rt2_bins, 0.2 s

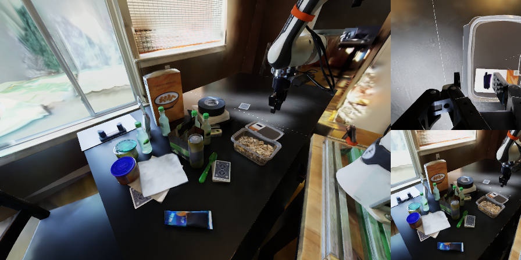R 301 -318 111, -10 3 -99, 30 95 0, 45. Camera 253 430 467, 49 -63 -60, -80 -59 -4

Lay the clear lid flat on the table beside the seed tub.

1 128 128 128 128 128 128 123
